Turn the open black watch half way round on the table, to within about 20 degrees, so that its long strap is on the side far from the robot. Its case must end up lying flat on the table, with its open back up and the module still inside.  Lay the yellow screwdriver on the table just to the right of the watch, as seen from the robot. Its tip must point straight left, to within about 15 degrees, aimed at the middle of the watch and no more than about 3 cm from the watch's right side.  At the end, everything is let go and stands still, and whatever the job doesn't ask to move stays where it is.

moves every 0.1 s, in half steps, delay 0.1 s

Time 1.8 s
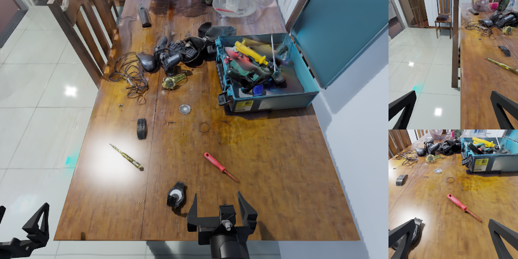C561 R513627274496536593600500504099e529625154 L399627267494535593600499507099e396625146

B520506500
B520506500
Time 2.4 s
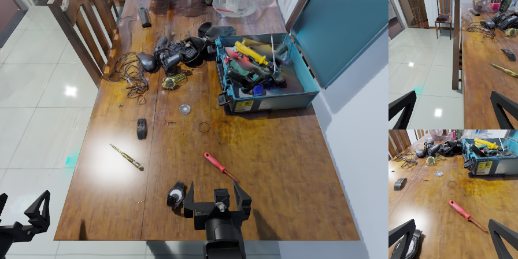C561 R511627281496536593600500504099e527625161 L397627274494535593600499507099e394625153

B520506500
B515505500
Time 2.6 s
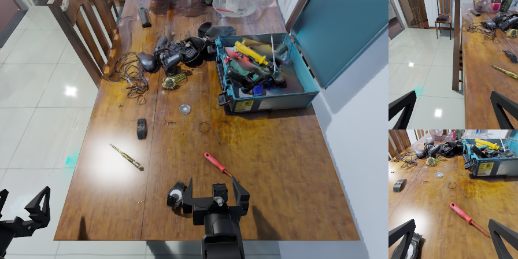C561 R510627284496536593600500504099e526625164 L397627277494535593600499507099e393625156

B510504500
B505503500
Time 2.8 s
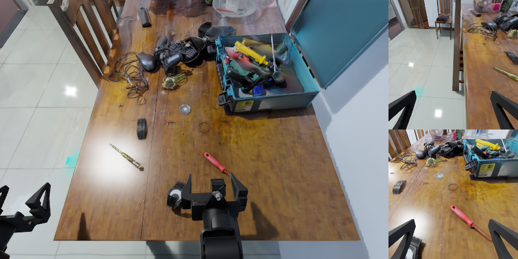C561 R509627286496536593600500504099e526625166 L396627279494535593600499507099e393625158

hold
hold
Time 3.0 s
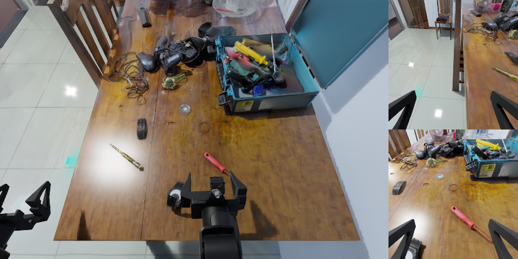C561 R509627286496536593600500504099e525625167 L396627280494535593600499507099e393625158

R494500502496484500471
R490500502492468500471
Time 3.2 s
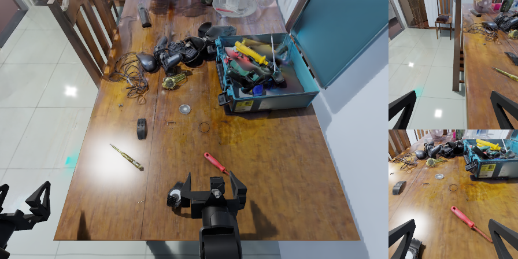C561 R508627286493536593600502507093e526625167 L396627280494535593600499507099e392625158

R504498502490464494482
R504494508492464492500
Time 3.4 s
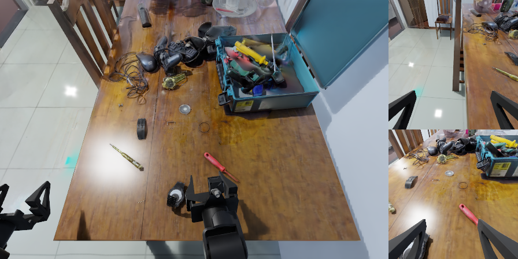C561 R506627285482539590598502519069e532624168 L396627280494535593600499507099e392625158

R498498510492464494500
R498506508490464494500
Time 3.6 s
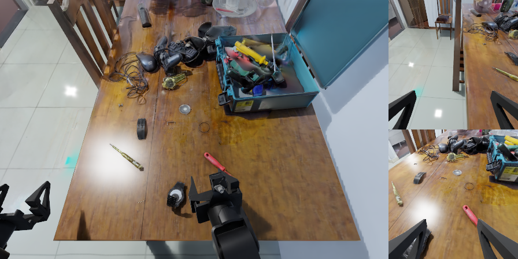C561 R505626286470541586595501532068e540621170 L396627280494535593600499507099e392625158

R498508506490462492500
R498508506490462492500
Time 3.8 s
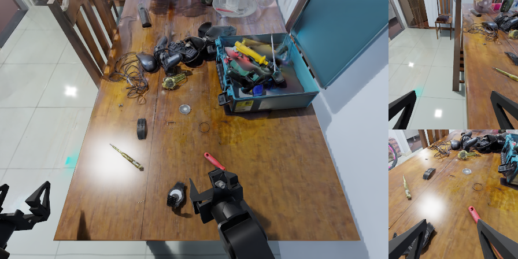C561 R504626285459544580589501545068e546619174 L396627280494535593600499507099e392625158

R500508508488464491500
R500510508488464491500
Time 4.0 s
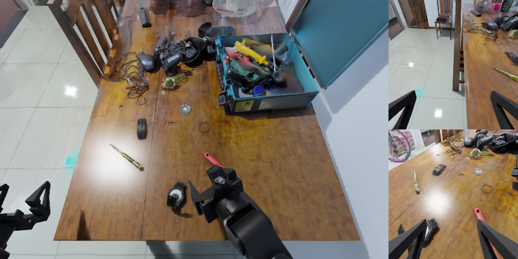C561 R503626285449548572582500557068e552615179 L396627280494535593600499507099e392625158

R498508508490464490500
R502510508490464490500
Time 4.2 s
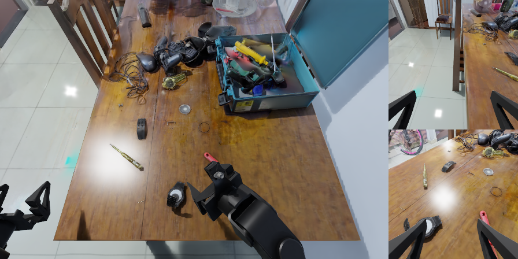C561 R501626285441551563573500568068e557612184 L396627280494535593600499507099e392625158

R500510506492464490500
R504512508493466488500
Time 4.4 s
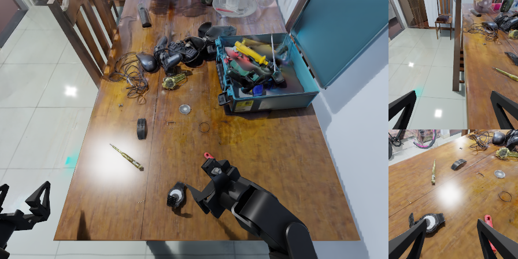C561 R500626285434554553562500578068e561608190 L396627280494535593600499507099e392625158

R502510508490466490500
R500510510492466490500
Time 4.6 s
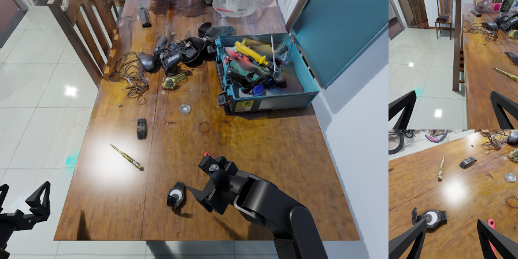C561 R499627285430557542551499586068e563604196 L396627279494535593600499507099e392625158

R502510510495466488500
R502510506493464488500
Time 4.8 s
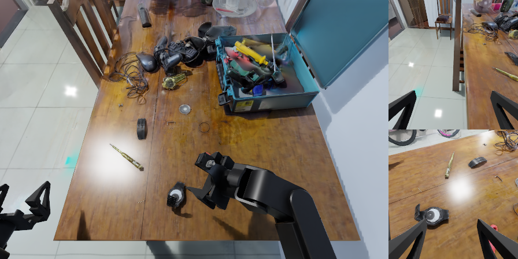C561 R498627285427561532539498592068e565600202 L396627279494535593600499507099e392625158

R502508508493464488500
R503508512495466488500
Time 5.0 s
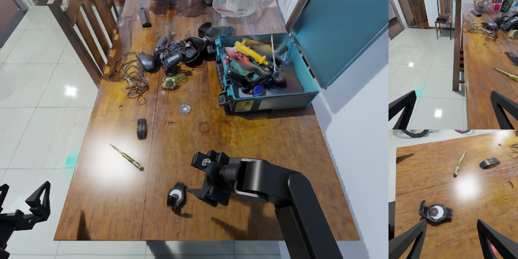C561 R497628284426564520525499597068e565597209 L396627279494535593600499507099e392625158

R504508510497468488500
R500510508497468488500
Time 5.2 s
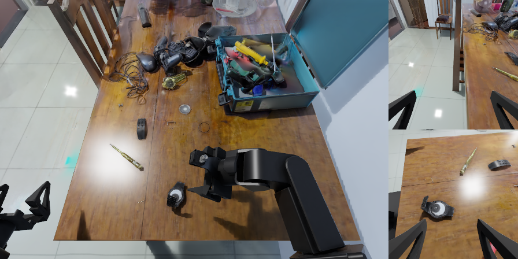C561 R498628284427567510512498599068e564593216 L396627279494535593600499507099e392625158

R490508508496464490500e477456569
R486506509498464490500e469460571
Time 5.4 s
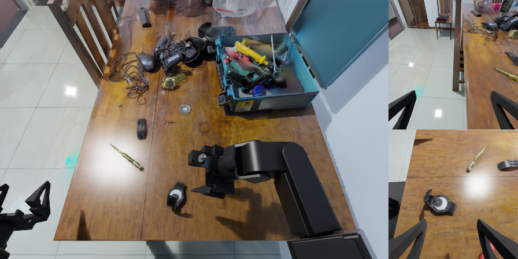C561 R497629284429570500498498600068e562589221 L396627279494535593600499507099e392625158

R494502508499464488500
R488500507498466492500
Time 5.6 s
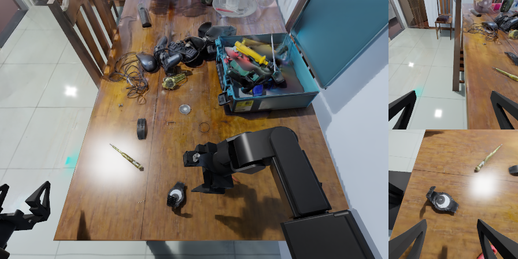C561 R496630284432573491485499599068e560584228 L396627279494535593600499507099e392625158

R494500504503462486500
R494496504505460486500
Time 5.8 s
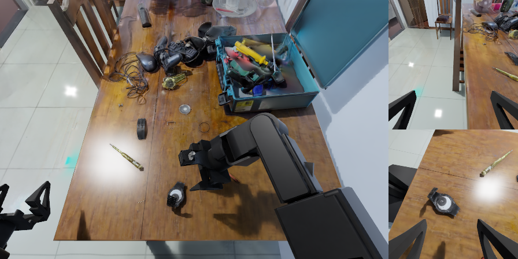C561 R496630285436575482473500596068e558577235 L396627279494535593600499507099e392625158

R486496497505458488500e473398567
R488498495507456484500e463398564
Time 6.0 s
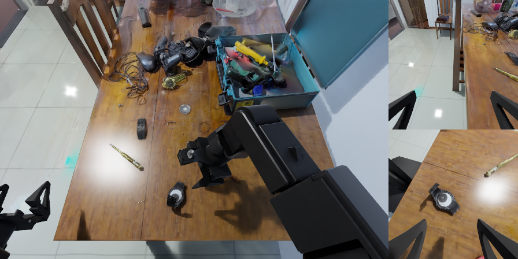C561 R495630286440576476461499592068e556569241 L396627280494535593600499507099e392625158

R498502496507458482500
R494506494507458484500
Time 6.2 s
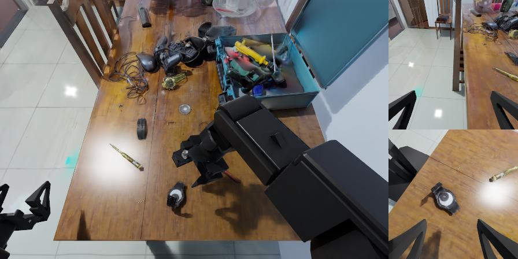C561 R495630286448580470449499586068e553559247 L396627280494535593600499507099e392625158

R484504493507456488500
R484500495506456490500
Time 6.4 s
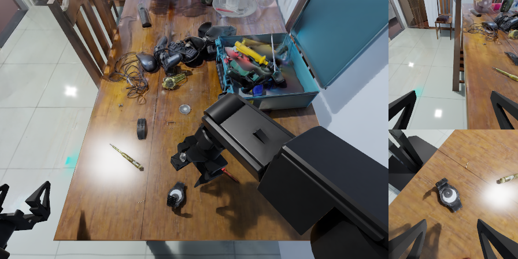C561 R494631286455582465438499578068e548554251 L396627280494535593600499507099e392625158

R486498497508458490500
R490502498508460490500
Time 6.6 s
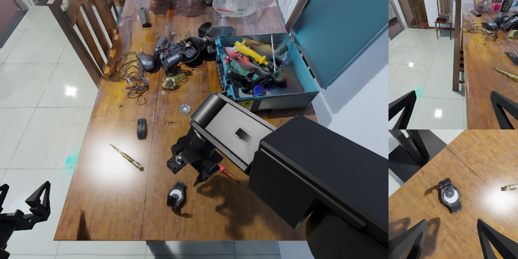C561 R493631286463585462427499568068e544550254 L396627280494535593600499507099e392625158

R488500495508458492500
R486500497508458492500
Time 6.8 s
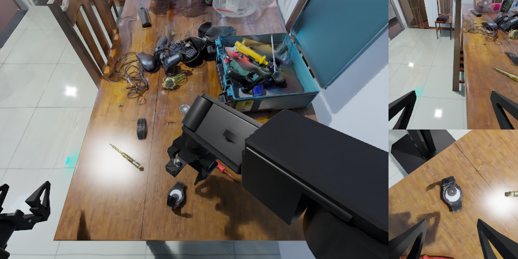C561 R493632286471587460418499558068e540547256 L396627280494535593600499507099e392625158

R484498497508458492500
R484500497510458494500
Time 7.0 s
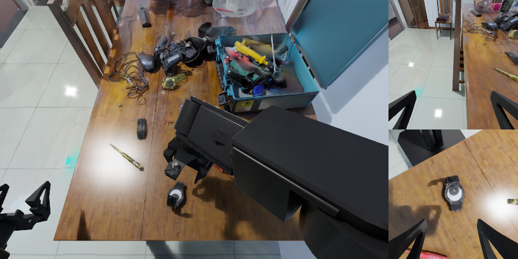C561 R492632286478589459411499546068e537545257 L396627280494535593600499507099e392625159

R488498495506474496500
R494496494500492498500
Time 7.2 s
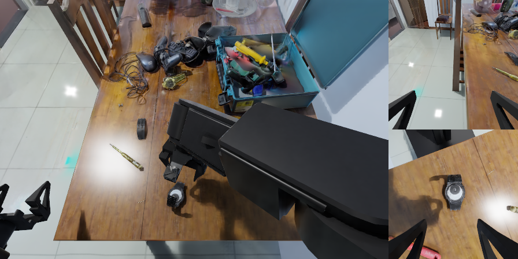C561 R491633286485590460406499534068e534544258 L396627280494535593600499507099e392625159

R498496496
R498496498
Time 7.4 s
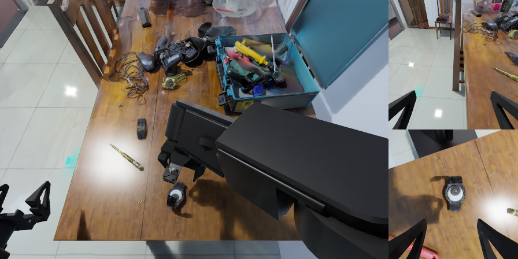C561 R491633286486590460406500533068e534544258 L396627280494535593600499507099e392625159

R498496500
R498496500
R498496498
R496496500
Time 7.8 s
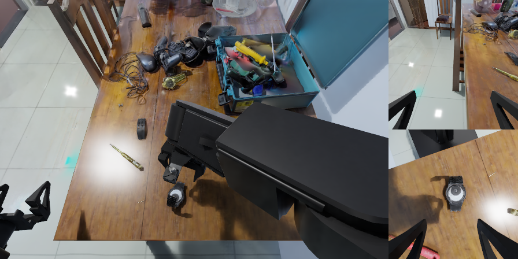C561 R491632286486590459406500533068e534543258 L396627280494535593600499507099e392625159

hold
hold
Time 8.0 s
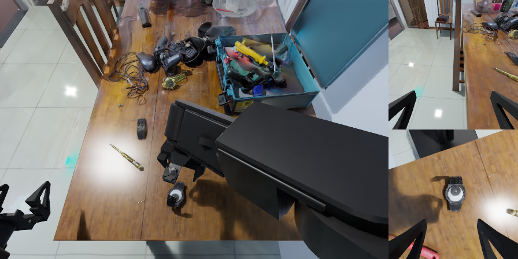C561 R491632286486590459405500532068e534543258 L396627280494535593600499507099e392625159

hold
hold
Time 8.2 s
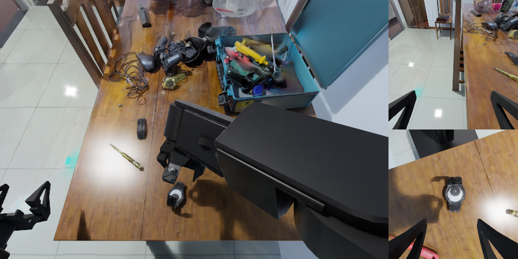C561 R490632286486590459405500532068e534543258 L396627280494535593600499507099e392625159

hold
R490526490500498500500
R481554481500496500500
R481556475
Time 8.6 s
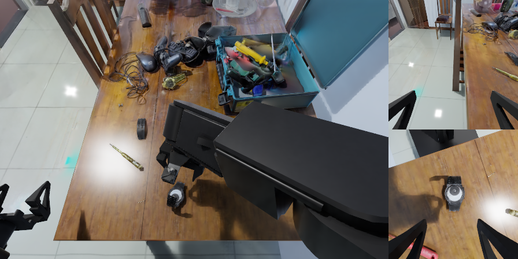C561 R489633285486591460405499531068e533544258 L396627280494535593600499507099e392625159

R487560471
R499550484500502500500
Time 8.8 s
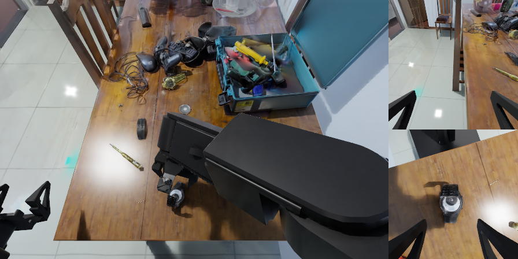C561 R487639281487590458404500529068e531548258 L396627280494535593600499507099e392625159

R499544488
R496532490
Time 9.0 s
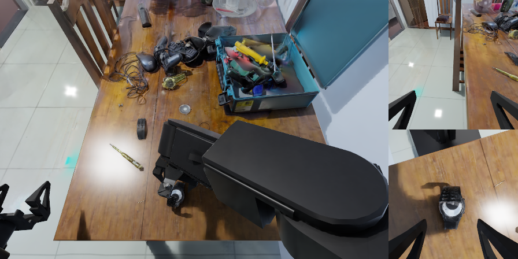C561 R487643280488590459404500529068e531551258 L396627280494535593600499507099e392625159

R496528492
R498524498
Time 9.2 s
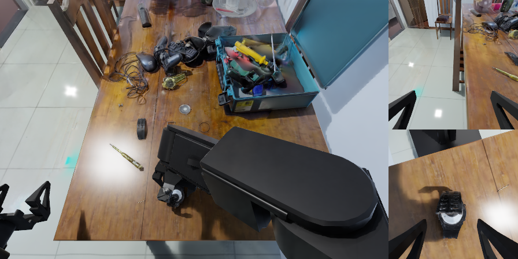C561 R486646279488590458404500528068e530553258 L396627280494535593600499507099e392625159

R500528494
R500526492
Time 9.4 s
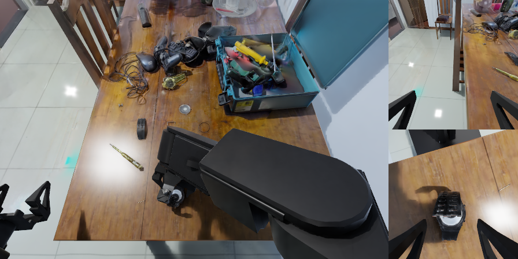C561 R486648278488590459404500528068e530554258 L396627280494535593600499507099e392625159

R500518496
R500516500
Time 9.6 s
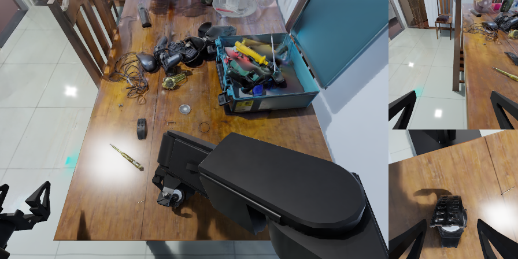C561 R486650277488590458404500528068e530555258 L396627280494535593600499507099e392625159

R500518500
R500522496
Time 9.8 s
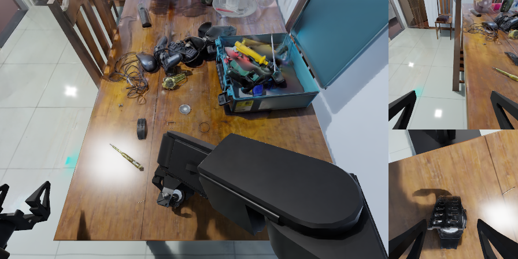C561 R485650277488590458404500528068e529556257 L396627280494535593600499507099e392625159

R502522494
R502514498
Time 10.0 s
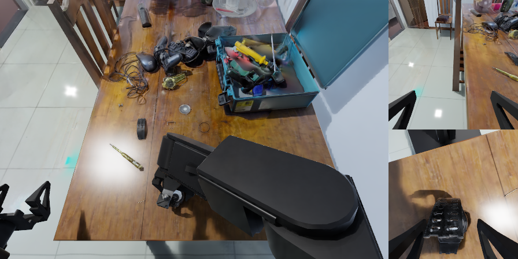C561 R485652277488590458404500528068e529557257 L396627280494535593600499507099e392625159

R502508502
R502506504
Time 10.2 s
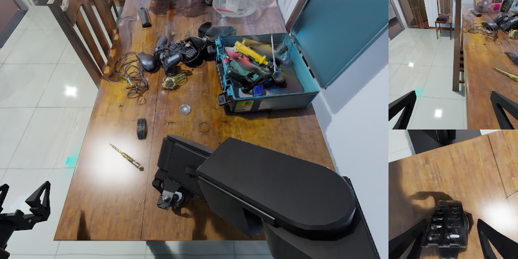C561 R485652276488590458404500528068e529558257 L396627280494535593600499507099e392625159

R504506504
R504506502
R504506502
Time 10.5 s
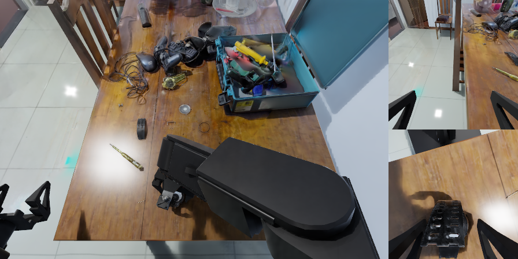C561 R485652276487590458404500528068e529558257 L396627280494535593600499507099e392625159

R502504500
R504504500
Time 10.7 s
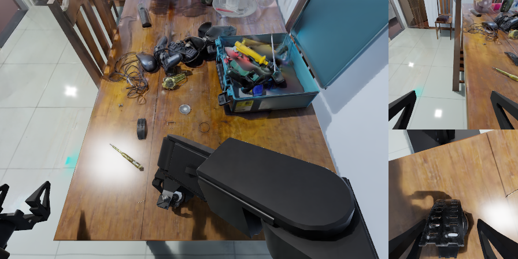C561 R485653276487590458404500529068e529558257 L396627280494535593600499507099e392625159

hold
hold
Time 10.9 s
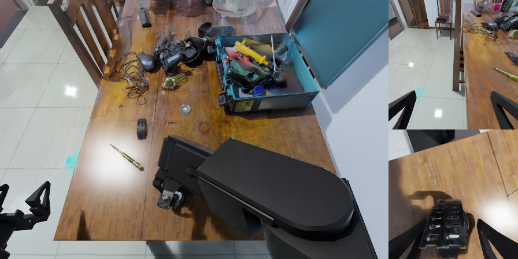C561 R485653276487590458404500529068e529558257 L396627280494535593600499507099e392625159

hold
hold
R502500500500500500460
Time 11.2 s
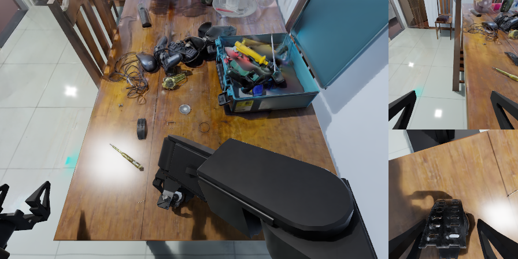C561 R485653276487590458404500529068e529558257 L396627280494535593600499507099e392625159

R500500500500500500460
R500500500500500500460
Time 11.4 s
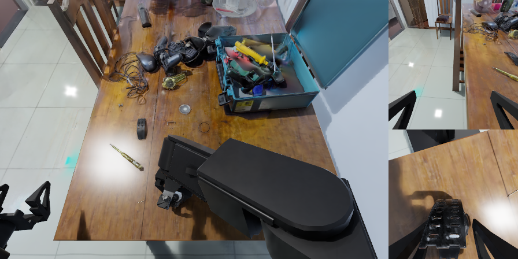C561 R485653276487590459404500529052e529559257 L396627280494535593600499507099e392625159

R500500500500500500460
R500498500500500500460
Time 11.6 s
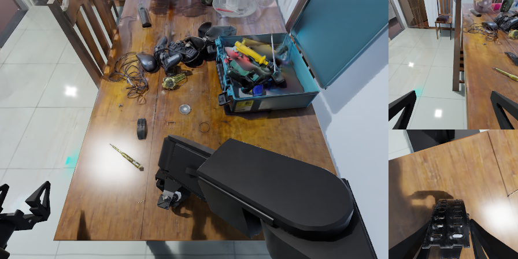C561 R485653276487590459404500529048e529559257 L396627280494535593600499507099e392625159

R500498500500500500460
R500490500
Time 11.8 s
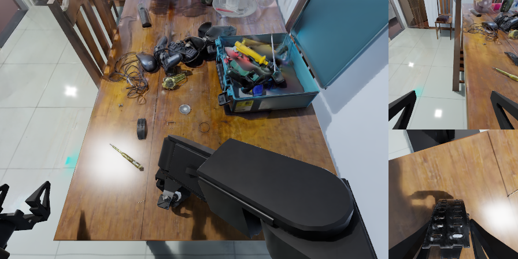C561 R485653276487590459404500529048e529559257 L396627280494535593600499507099e392625159

R500480500
R498474500500504500490
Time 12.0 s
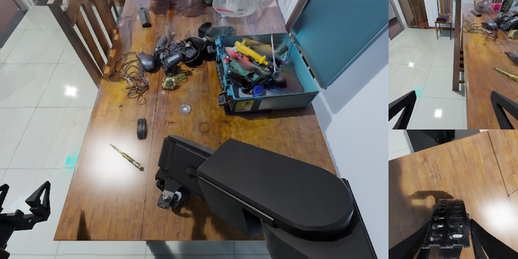C561 R485653276487590458405500530048e529558257 L396627280494535593600499507099e392625159

R496468502502510500490
R492472502502522504490
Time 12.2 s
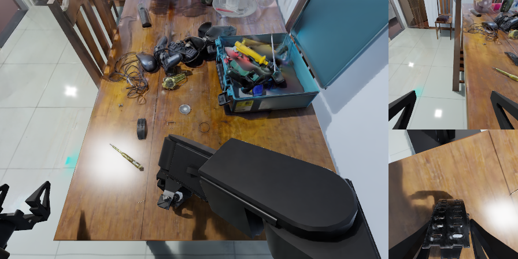C561 R486652276488590459406502533048e530558257 L396627280494535593600499507099e392625159

R492480502502532504490
R496490498500538504490
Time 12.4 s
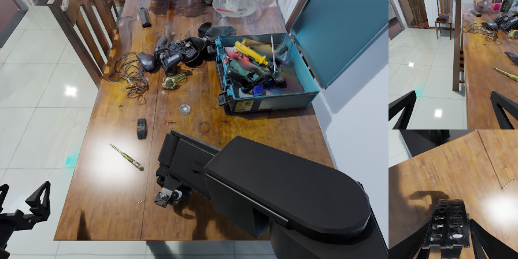C561 R486650278484591462409501542048e533558256 L396627280494535593600499507099e392625158

R495500486496538504490
R493498488498538506490
